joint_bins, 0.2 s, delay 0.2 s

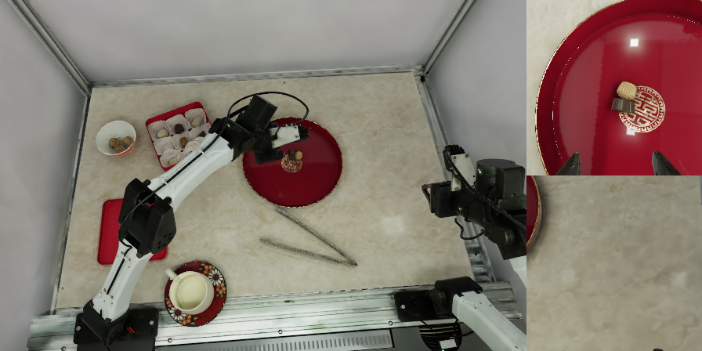R joints 5 50 51 -52 -1 0, 245 -377 207, 62 6 -78, 9 -100 -1, 44. L joints -42 141 128 -43 13 42, 431 -34 102, 25 -53 -81, -97 -11 -23, 48. Camera -10 37 927, 40 -2 -92, -6 -100 0

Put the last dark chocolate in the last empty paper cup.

128 128 128 128 128 128 123 128 128 127 128 128 128 137
